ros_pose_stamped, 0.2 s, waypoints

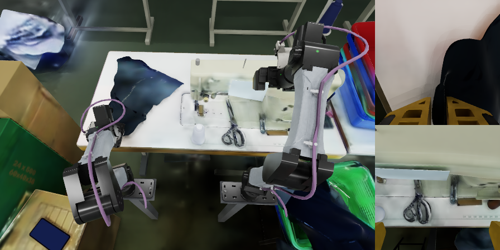R 274 -270 307, 47 1 -88, 0 -100 0, 93. L 213 307 36, 44 17 -88, 89 -22 40, 9. Camera -195 -9 838, 50 2 -86, 4 -100 0
right_pose: {position: {x: 0.2741, y: -0.2698, z: 0.3070}, orientation: {x: -0.971, y: -0.002, z: -0.241, w: 0.002}}
right_gripper: {position: 0.0929}
left_pose: {position: {x: 0.2131, y: 0.3070, z: 0.0362}, orientation: {x: 0.747, y: 0.618, z: 0.233, w: 0.078}}
left_gripper: {position: 0.0092}

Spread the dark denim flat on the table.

right_pose: {position: {x: 0.2740, y: -0.2697, z: 0.3072}, orientation: {x: -0.970, y: -0.002, z: -0.241, w: 0.002}}
right_gripper: {position: 0.0930}
left_pose: {position: {x: 0.2105, y: 0.3043, z: 0.0351}, orientation: {x: 0.750, y: 0.617, z: 0.225, w: 0.081}}
left_gripper: {position: 0.0000}
